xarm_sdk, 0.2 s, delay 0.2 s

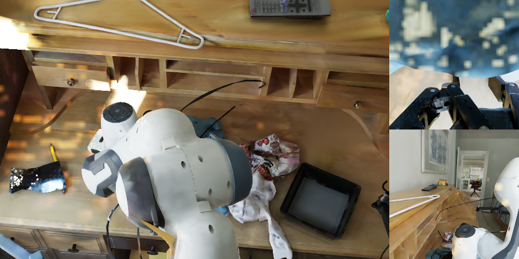R 447 330 12, -1 1 -100, -79 -61 1, 39. Camera -188 -26 1352, 54 14 -83, 26 -97 0
arm.set_servo_cartesian([446.8, 330.5, 11.6, 179.7, 1.0, -52.3])
arm.set_gripper_position(399)

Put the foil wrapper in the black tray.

arm.set_servo_cartesian([450.3, 313.5, 15.2, 180.0, 0.2, -49.7])
arm.set_gripper_position(391)
